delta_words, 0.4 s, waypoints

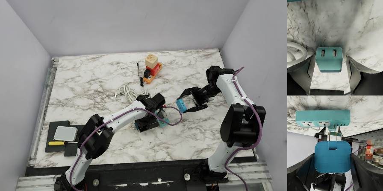R 185 756 331, -58 81 -12, 40 15 -91, 65. L -34 876 264, -1 100 -1, 36 -1 -93, 58. Camera 889, -1 89 45, 100 1 0

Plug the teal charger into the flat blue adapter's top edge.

R right 1 ccw 1 close 42 L left 1 up 28 tipaway 0 close 58
